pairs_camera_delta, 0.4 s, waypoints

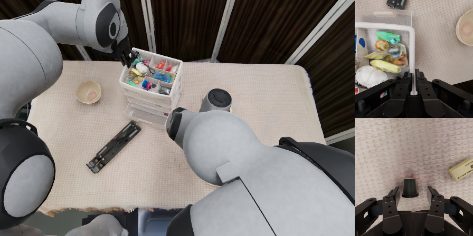R 115 59 851, -2 36 93, -98 -21 6, 46. L -200 -214 748, 0 38 93, -95 -29 12, 5. Camera 842, 1 -37 -93

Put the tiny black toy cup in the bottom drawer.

R: position x=+6 y=+4 z=+5 rotation rx=-0.5 ry=+0.4 rz=-1.2 grip=-46 | L: position x=-1 y=+5 z=+8 rotation rx=+0.2 ry=-0.2 rz=-0.3 grip=-5
